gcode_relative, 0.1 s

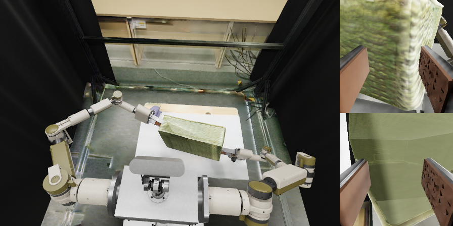R 349 -360 154, 5 97 23, -12 -22 97, 47. L 445 45 302, -30 -92 -24, -10 -22 97, 46. Camera -102 -47 1304, 53 4 -85, 7 -100 0

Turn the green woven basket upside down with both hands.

T1 G91 G1 X-3.3 Y0.9 Z-0.5 A1.1 B4.7 C-1.2 S43.4
T2 G91 G1 X3.2 Y-0.8 Z0.7 A1.3 B3.8 C3.2 S43.8
